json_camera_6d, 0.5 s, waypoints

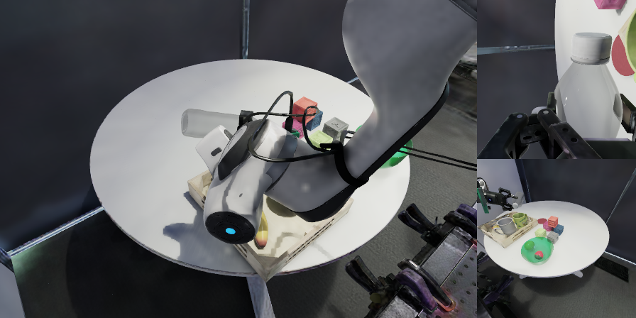R 19 -70 694, 10 -48 87, -7 87 49, 63. Camera 606, 0 -71 -70
{"arm": {"position": [0.019, -0.070, 0.694], "rotation": [0.993, 0.106, -0.055, -0.065, 0.870, 0.488], "gripper": 0.063}}

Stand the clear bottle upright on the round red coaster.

{"arm": {"position": [0.036, -0.158, 0.722], "rotation": [0.862, -0.320, -0.393, 0.461, 0.818, 0.345], "gripper": 0.023}}
